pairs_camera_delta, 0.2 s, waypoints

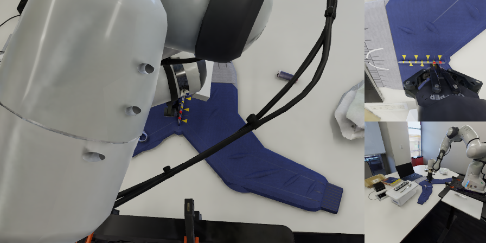R -19 -29 985, 7 51 85, -14 85 -50, 12. Camera 850, -13 -52 -85

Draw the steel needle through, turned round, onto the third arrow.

position x=-3 y=+0 z=+2 rotation rx=-0.1 ry=-0.4 rz=+0.3
